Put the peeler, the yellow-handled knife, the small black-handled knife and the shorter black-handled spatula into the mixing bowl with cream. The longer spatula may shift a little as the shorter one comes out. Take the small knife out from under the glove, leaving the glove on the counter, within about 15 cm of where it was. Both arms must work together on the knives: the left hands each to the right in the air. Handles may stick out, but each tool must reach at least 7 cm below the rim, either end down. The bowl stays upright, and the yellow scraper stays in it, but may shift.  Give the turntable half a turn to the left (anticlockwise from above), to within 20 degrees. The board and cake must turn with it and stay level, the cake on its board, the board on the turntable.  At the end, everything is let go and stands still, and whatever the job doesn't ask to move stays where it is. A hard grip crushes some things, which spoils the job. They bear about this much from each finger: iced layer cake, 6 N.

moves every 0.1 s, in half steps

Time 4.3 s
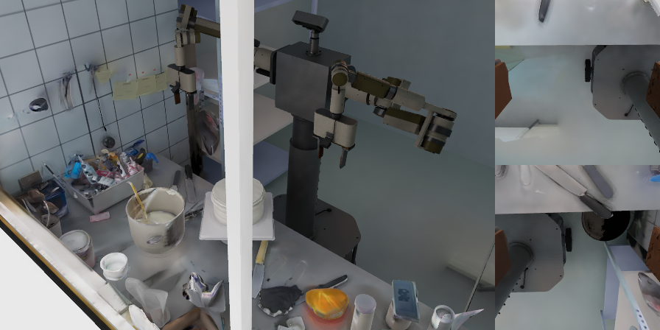C534 R428735715501600499427501568084 L571722582501600500426501567084

L485510495501500501500
R500498494 L437538484507498505500
R499498496 L387582470512496508500
L352630460514496509500
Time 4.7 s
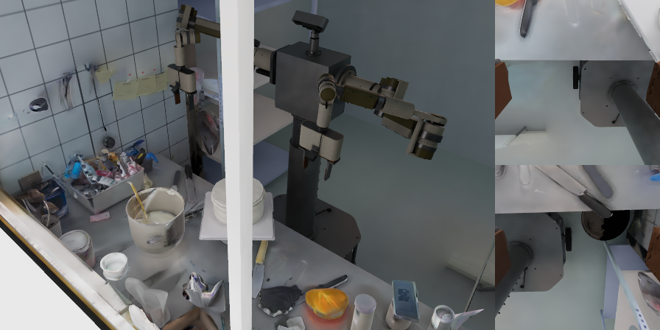C534 R428735715501600499427501568084 L554734576495600505424493565084

R500498497 L335676462514496509500
R502498496 L341708475512496508500
L362724492511496506500
L393712510508498503500
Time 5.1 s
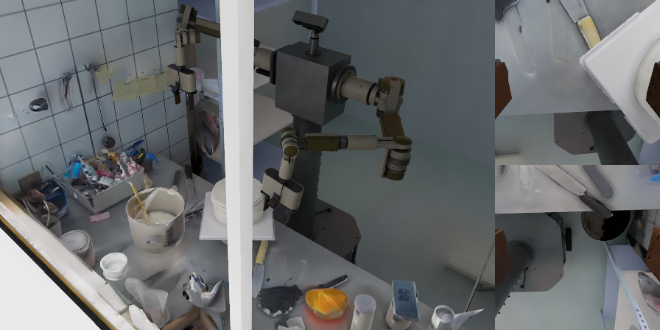C534 R429735715501600499427501568084 L522778570488598512423483562084

L428672519
L459610520504500502500
L484540515
L497506505
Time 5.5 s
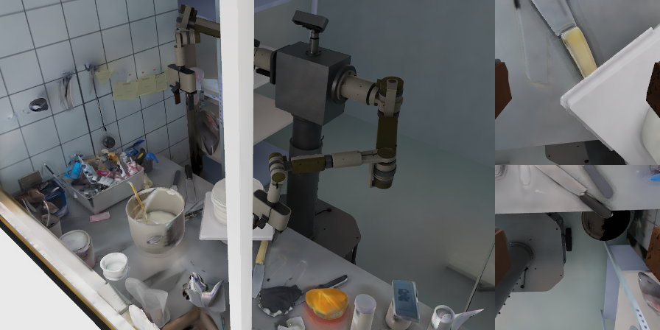C534 R429735715501600499427501568084 L515798573487598514423481561084

hold
L496498501
L496498501
L497496503
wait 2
R500500500500520500460 L499512501500500500460
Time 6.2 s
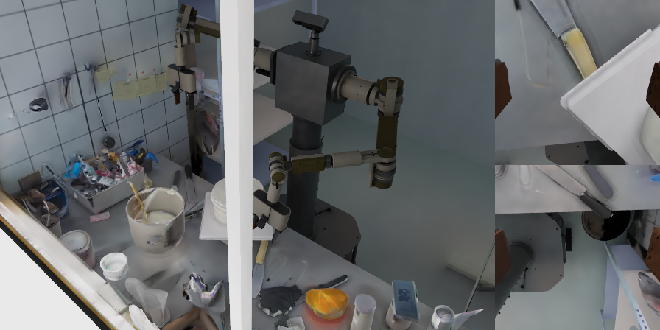C534 R429735715501600499430501571073 L514798573487598514423481561073

R499500501500542500460 L500524503500500500460
R499500501500546500460 L501528504501500499460
R500500500500544500460 L500528503501500499460
R500500500501534499469 L500522503500500500469
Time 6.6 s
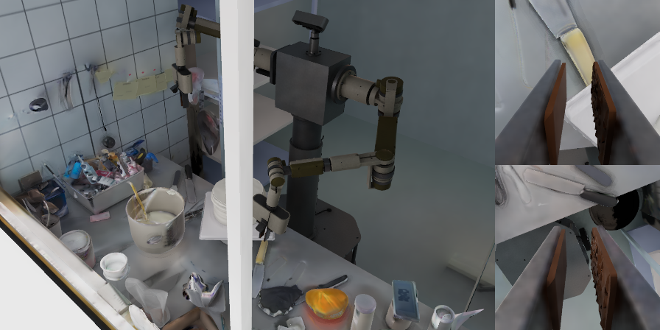C534 R429735715501600499457501590007 L514803573487598515423481561007

R500500500500534497486 L500522503500500500486
R500500500499544499500 L500524503
R500500500500546500500 L501526504
R500500500500546500500 L503528503
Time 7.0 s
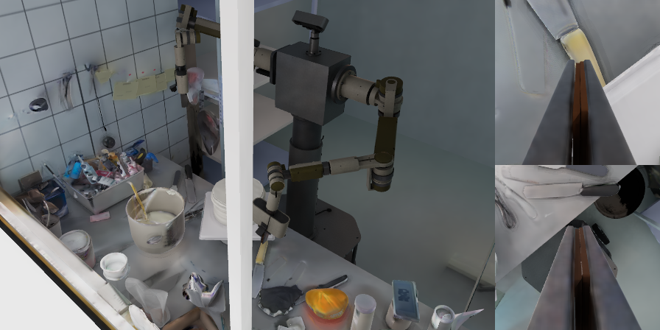C534 R429735714501600499489501599000 L514809574487598515423481561000

R500500500500534500500 L501522501
R500500500501536499500 L507516510
R500500500501548499500 L510514518
R500500500500550500500 L513514518
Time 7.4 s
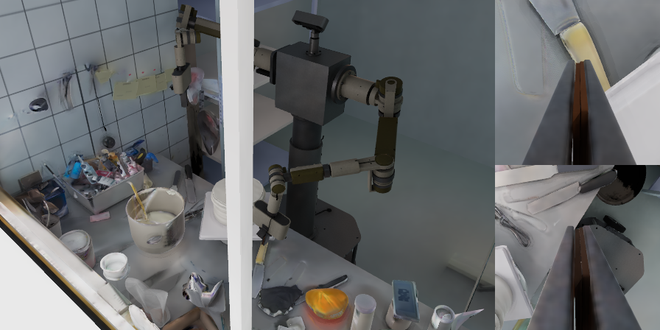C534 R428735714501600499523501597000 L516812576487598515423481561000

R500500500500550500500 L514516519
R500500500500528500500 L509508510
R500500500500526500500 L512502511499498501500
R500500500499542499500 L516500518
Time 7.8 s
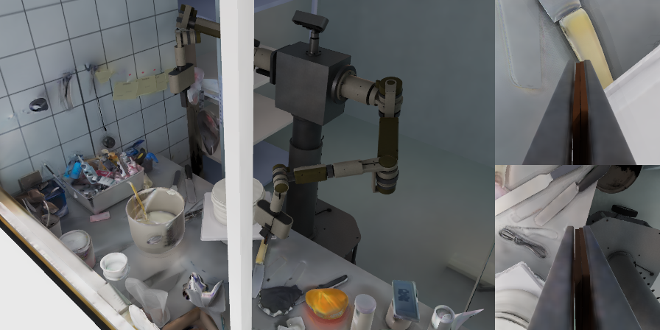C534 R428735714501600499550500587000 L518814580486598514423481561000

R500500500499546499500 L520500522
R499500501501546499500 L520502520
R500500500501534499500 L516502515
R500500500500514500500 L516500515499498501500
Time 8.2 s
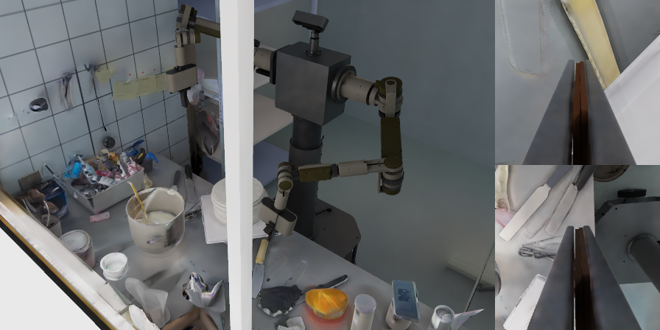C534 R428735714501600499572500569000 L522814584486598514423481560000

L517500519
L520500520
L519500518
L513500515
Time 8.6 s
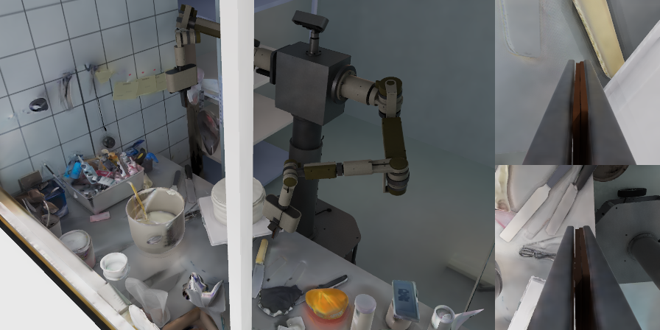C534 R428735714501600499573500569000 L526814588485598513423481560000

L513500518499498501500
L516498521
L517500522
L516500521500500503500
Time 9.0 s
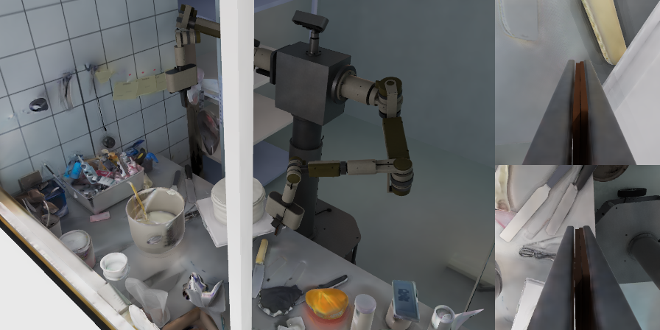C534 R428735714501600499573500569000 L529814592484598512422480560000

L513500518
L513500518
L512500522499498501500
L513500523
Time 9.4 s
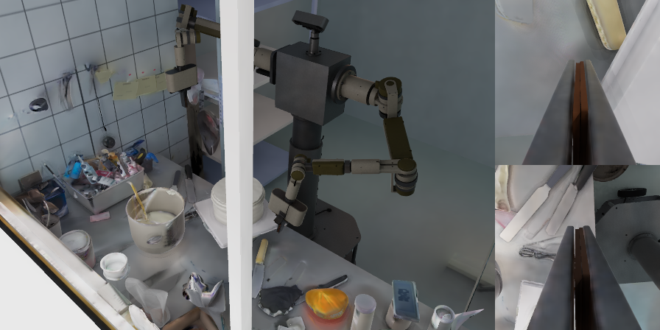C534 R428735714501600499573500569000 L531814597483598511422479559000

L514500525501500501500
L510500520
L512490508
L514480501500500503500
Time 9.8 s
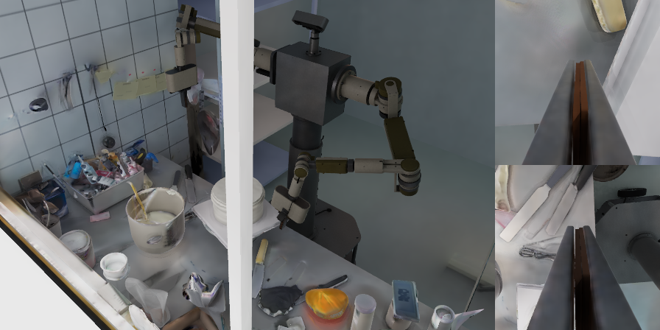C534 R428735714501600499573500569000 L534813600482598512423478559000

L516478499
L514482498
L509484492
L508482488
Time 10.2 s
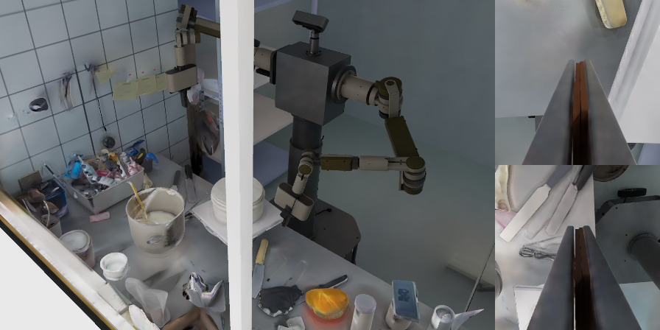C534 R428735714501600499573500569000 L536809599481597512422477559000

L506482489
L506484489
L508484491
L506486492
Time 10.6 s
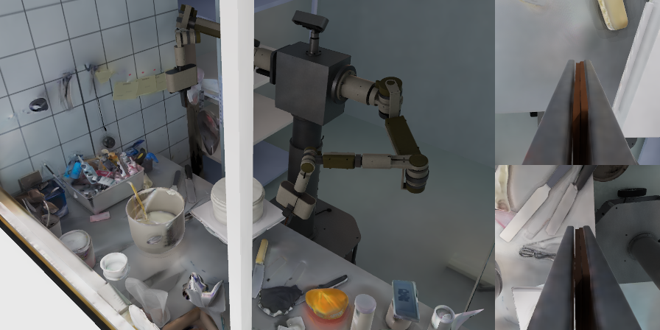C534 R428735714501600499573500569000 L538806597481597512422478559000

L503490495
L503492495
L505490493
L503490495
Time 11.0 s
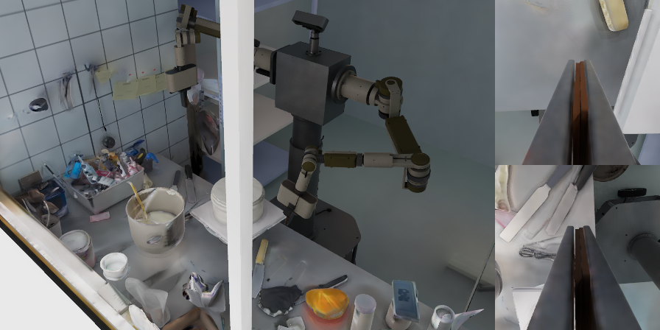C534 R428735714501600499573500569000 L539804596481597512422478559000

L503492495
L503492495
L502494496
L502494496
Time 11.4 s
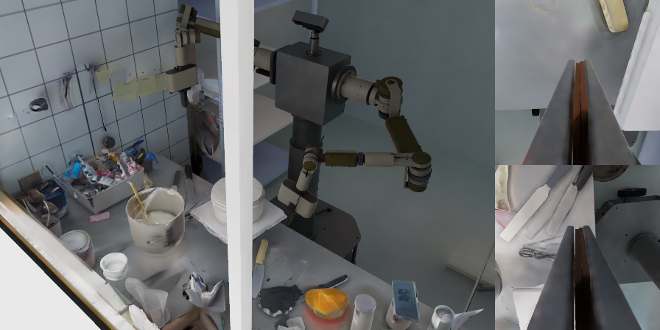C534 R428735714501600499573500569000 L539803595481597512422478559000

L503494497
L503494497
L502496496
L502496496
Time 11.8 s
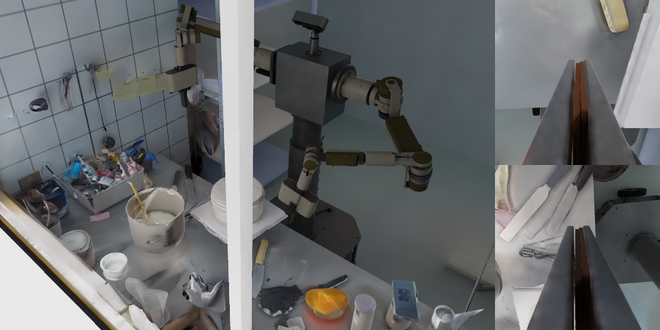C534 R428735714501600499573500569000 L540802595481597512422477559000

L501496499
L501496499
L503496497
L502494496
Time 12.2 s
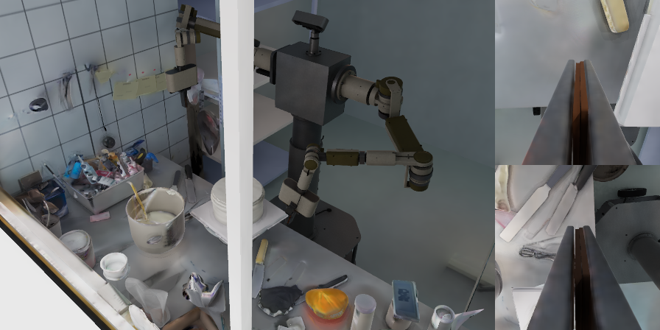C534 R428735714501600499573500569000 L540801594481597512422478559000

L500496497
L501496499
L503496497
L502496496
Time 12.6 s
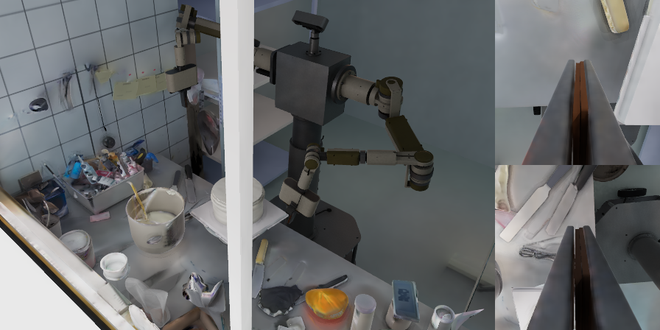C534 R428735714501600499573500569000 L540800594481597512422478559000

L501496499
hold
hold
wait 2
L497502497501496499500
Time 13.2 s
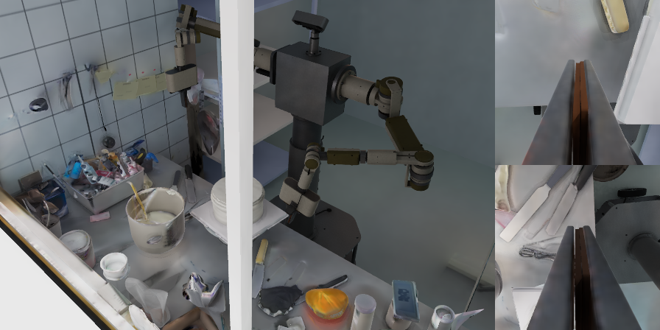C534 R428735714501600499573500569000 L540800593481597512422478559000

L488508492504484499500
L475516484510470496500
L464524478514460495500
L455530473517450492500
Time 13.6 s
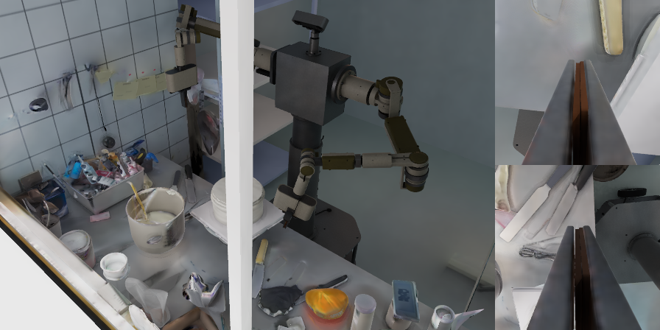C534 R428735714501600499573500569000 L535803589481597515409476534000

L449532470520442490500
L444536470520436490500
L444538470523434490500
L444538470523434490500
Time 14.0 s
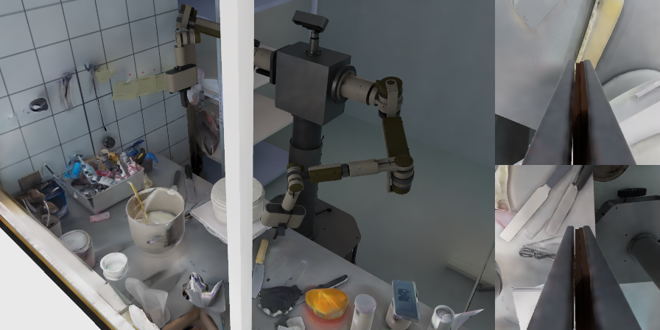C534 R428735714501600499573500569000 L523811582478595522403482482000

L446536473522436488500
L450532477520442490500
L457528479518448490500
L467524484515456492500
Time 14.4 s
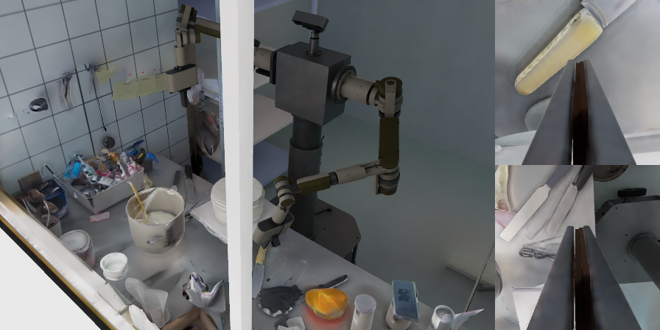C534 R428735714501600499573500569000 L513818577475593526420495441000

L475518490512468495500
L486512494507482496500
L495504497501494499500
hold
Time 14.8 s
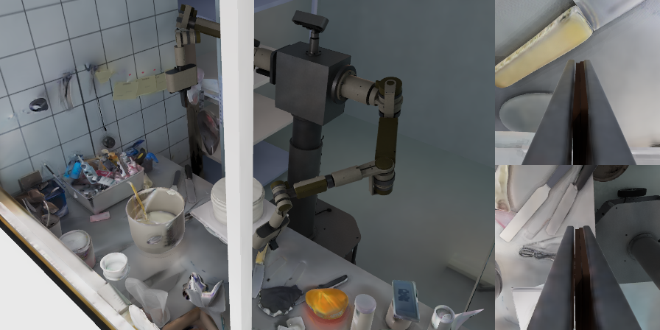C534 R428735714501600499573500569000 L511820576474593527427499431000

hold
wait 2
R499510487
R496538453497502497500
R494576412495504494500
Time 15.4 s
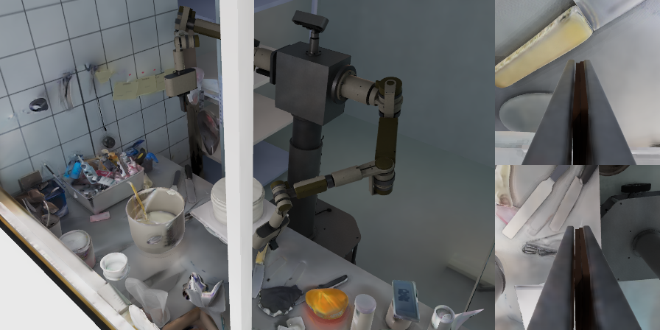C534 R427740706502600497574500567000 L511820576474593527427499431000

R500616382493504493500
R512652363492502491500
R529684359491502490500
R553706367492500488500
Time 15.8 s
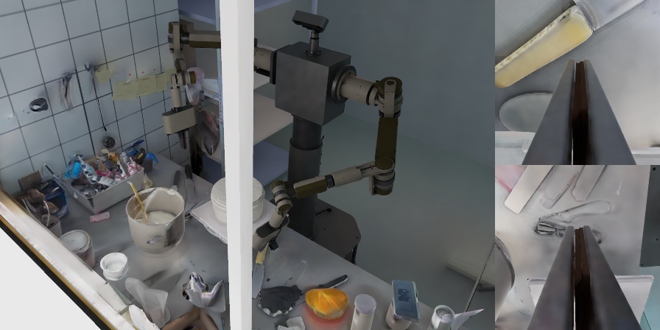C534 R430774676508599488576502565000 L511820576474593527427499431000

R577714383491498487500
R593702403491498487500
R596672433494498487500
R588634454495498488500
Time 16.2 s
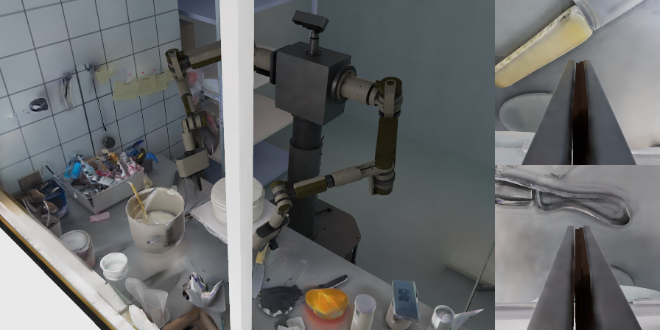C534 R447813657517597481575500566000 L511820576474593527427499431000

R555580478497500494500
R523532496
R506506500
hold
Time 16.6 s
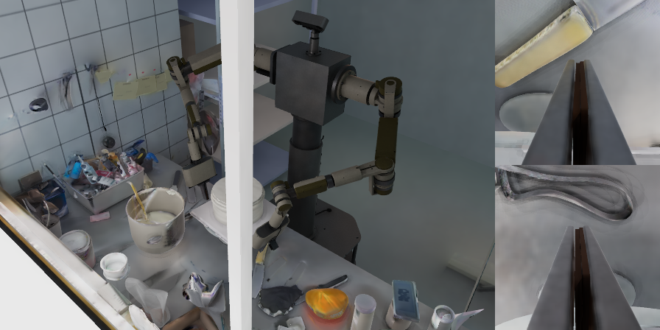C534 R452820655519596480575499566000 L511820576474593527427499431000

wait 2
R503508497496500496500 L494510505507500505500
R506516495491500492500 L488520511512500511500
R503518497491500492500 L490522509512500511500
R506518497492500491500 L491522511512500511500
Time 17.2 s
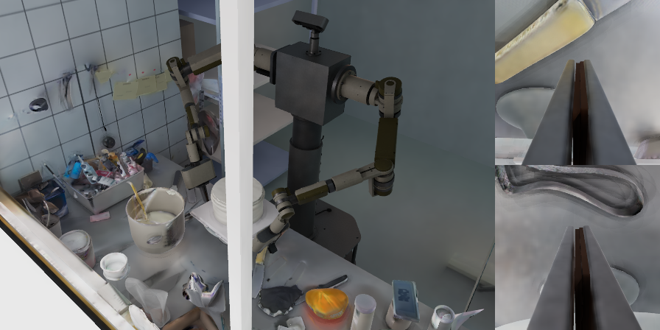C534 R453822653523594474575500566000 L508824578468588534427500432000

R506518495492500491500 L490522509512498511500
R504518496491500492500 L490522509512498511500
R506518497492500494500 L490522509511500509500
R506518497493500493500 L489522512511500509500
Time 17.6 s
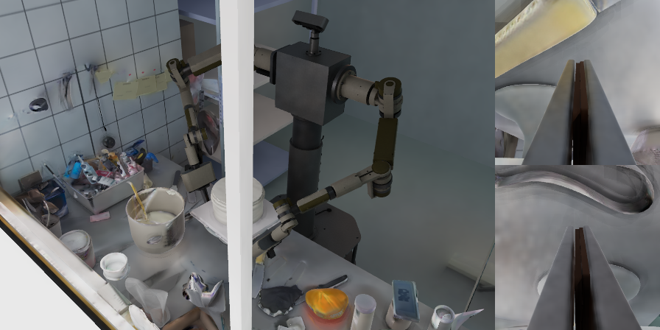C534 R454826652529590467575500566000 L506828580461582541427500431000

R506516495493500493500 L488520511509500510500
R504518496495500494500 L490522509507500507500
R507518496495500494500 L489522512505500503500
R506516495495500494500 L488520513505500503500
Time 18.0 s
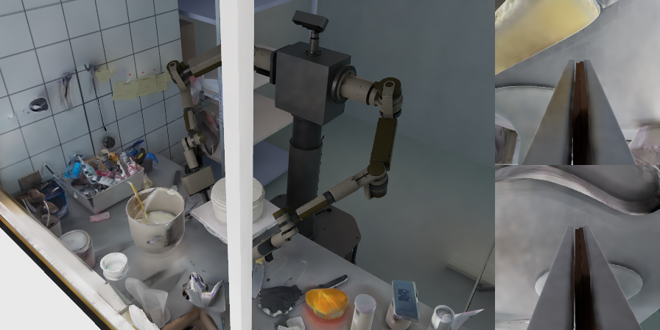C534 R456829650533587463575500566000 L503833582456578546427500431000

R506516495496500496500 L487520512
R507518493 L488522513
R507518493496500498500 L488520513
R509520492 L495510507
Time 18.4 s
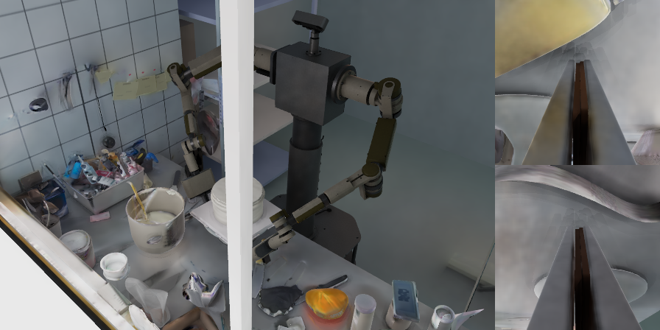C534 R457833649534585461575500566000 L501837585456577546427500431000

R509522492
R507514493
R506506497 L510500496499502499500
R504506499 L520500493497504497500
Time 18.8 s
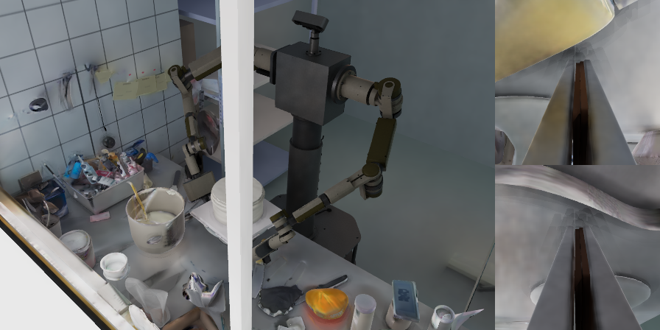C534 R458836648535585461576499566000 L502837584457578546427500432000

R499504501 L525500491495504497500
R494500505503500500500 L525500489493506495500
R491500511505502503500 L526502490492508494500
R488500513504504504500 L525502491491508492500
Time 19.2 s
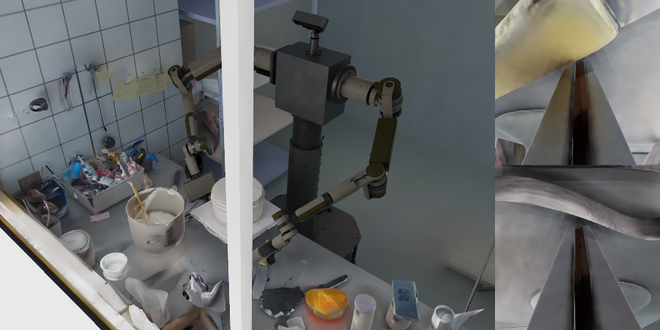C534 R457836649534586462576499565000 L508838583463582544423500436000

R486500515504506504500 L526500490491510492500
R485502516507506505500 L523500490491510492500
R486500515508506506500 L523500490489510491500
R486500515509506508500 L525500491486512491500
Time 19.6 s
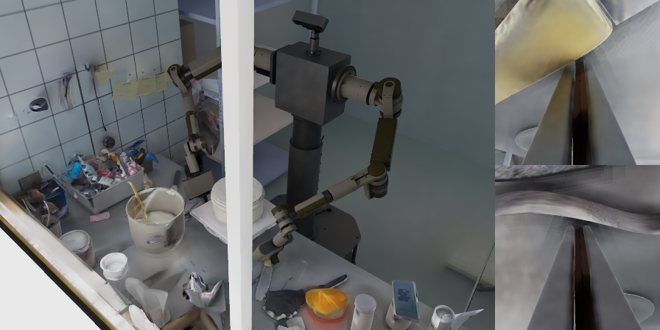C534 R454837653528590466580498561000 L514838581472587540418500442000

R486502515511508509500 L525502491485512492500
R485500513511508509500 L525502491485514492500
R488500513509508508500 L525500491486514491500
R488500513509508508500 L523500493486512491500
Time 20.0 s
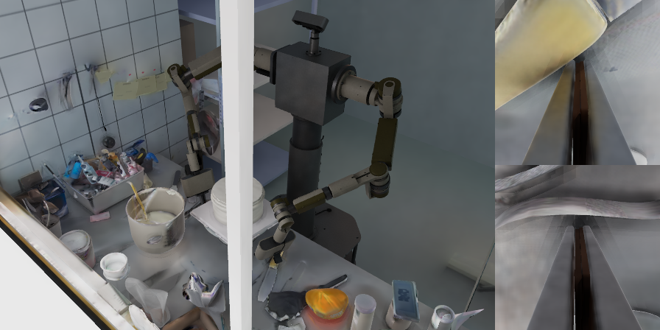C534 R450837657520594472584499555000 L519838579482593532413500451000

R493500507507504505500 L514500495490508495500
R496498504505504503500 L513500496490508495500
R495496507507506505500 L517502492488510495500
R494496505507504505500 L514502495488510495500
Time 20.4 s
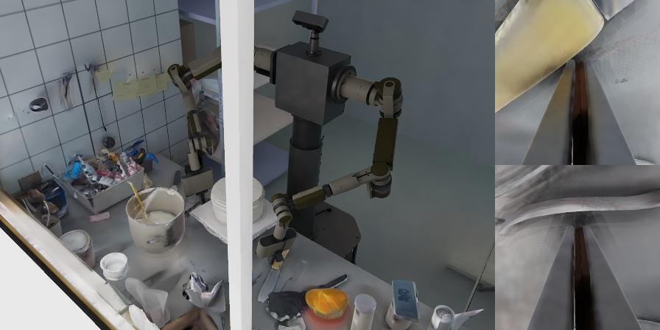C534 R449837659515596477586499552000 L522838577488596524410499457000

R499490501 L507490499495504497500
R500482497 L499476501
R497476500 L503474497
R496474504 L506474497
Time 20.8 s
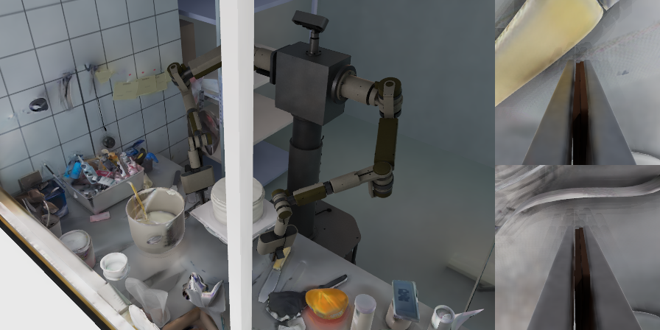C534 R448833658514596477585499552000 L523834577489597523409499458000

R495472507 L507474496
R497476505 L507478496
R497488503 L504488499
hold
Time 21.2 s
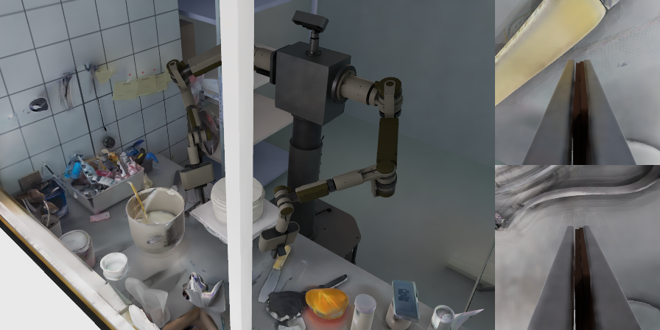C534 R448829659514596477586500552000 L524831577489597523409499458000

hold
hold
R503496506497516500540 L504498496494512500540
R504490513496532501540 L510494493489522502540
R505490517496534501533 L510492493487524504540
